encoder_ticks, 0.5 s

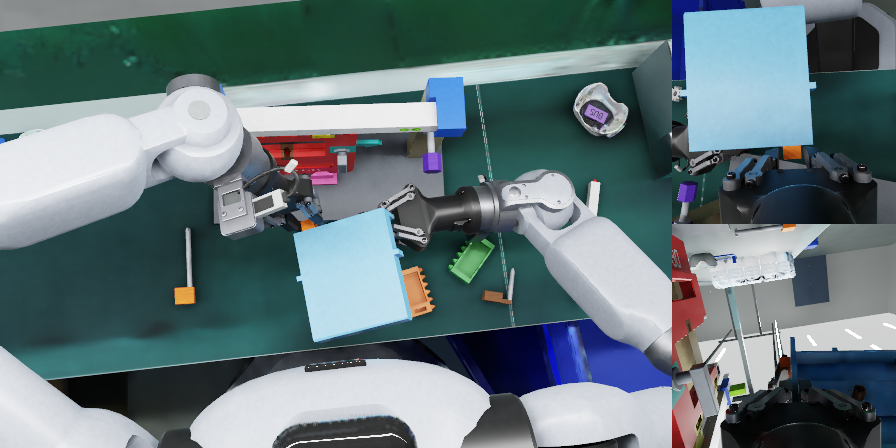R joints -58 39 -5 98 -122 -16 66, 291 -31 222, -6 98 18, -99 -8 12, 6. L joints 128 49 -91 -117 -17 -21 53, 299 12 222, -22 -35 -91, -12 94 -33, 28. Camera 120 -3 1273, 17 -2 -99, -11 -99 0
1384,2493,1992,3168,661,1863,2799,6,3499,2601,1013,722,1853,1807,2651,28

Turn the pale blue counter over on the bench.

1384,2493,1992,3168,661,1863,2799,0,3481,2591,1008,727,1833,1793,2671,32
